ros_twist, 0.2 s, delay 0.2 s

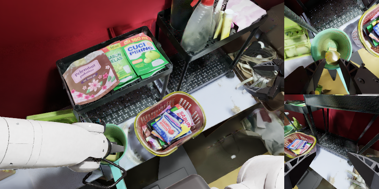R 260 -507 235, 70 42 -58, 52 -86 0, 89. L 270 61 154, 13 -6 -99, -46 -89 0, 43. Camera 102 -2 907, 36 -17 -92, -42 -91 0

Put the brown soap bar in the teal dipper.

right_twist: {linear: {x: 0.000, y: 0.000, z: 0.000}, angular: {x: 0.00, y: 0.00, z: 0.00}}
right_gripper: {position: 0.089}
left_twist: {linear: {x: 0.000, y: -0.003, z: -0.181}, angular: {x: 0.00, y: 0.00, z: 0.00}}
left_gripper: {position: 0.000}
